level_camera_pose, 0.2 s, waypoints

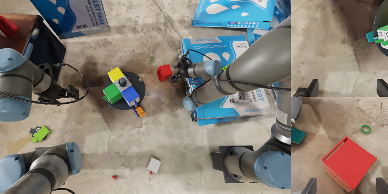R 175 834 455, -50 79 36, 53 -5 85, 87. L -350 654 204, 9 99 -5, 96 -8 26, 87. Camera 945, 1 94 33, 100 -1 0
R544708364450579536553495585087 L413663301509599495596492526087

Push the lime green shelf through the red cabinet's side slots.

R544706367447581525536495593087 L413663301509599495596492526088
